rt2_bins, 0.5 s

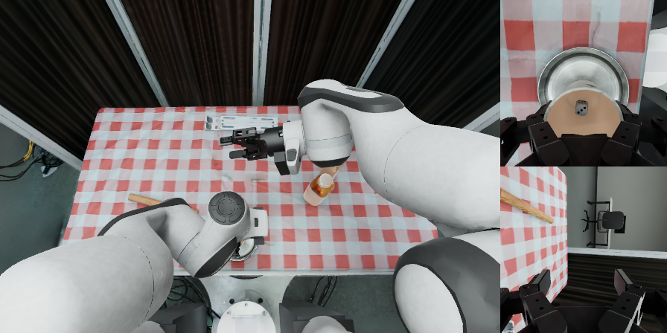R 498 7 239, 0 96 -27, 0 27 96, 75. L 295 -5 66, 0 0 -100, -100 0 0, 64. Camera 167 -45 893, 39 -1 -92, -2 -100 0

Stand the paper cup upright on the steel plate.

0 128 128 128 128 128 128 31 128 128 129 129 128 128 10
